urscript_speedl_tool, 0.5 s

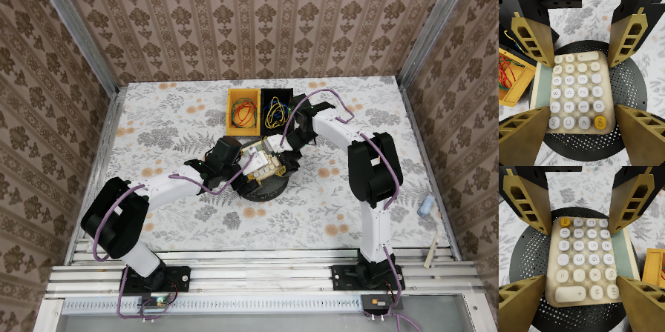R 46 863 509, -66 73 -18, -44 -18 88, 89. L -24 862 471, 53 74 43, 45 18 -87, 88. Camera 952, -3 87 49, 100 3 0

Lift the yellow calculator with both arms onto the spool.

speedl(in_tool([0.006, 0.002, 0.004, -0.01, 0.01, -0.02]), a=5) # right
rq_move(0) # right
speedl(in_tool([0.004, -0.001, 0.001, 0.00, 0.02, 0.00]), a=5) # left
rq_move(0) # left
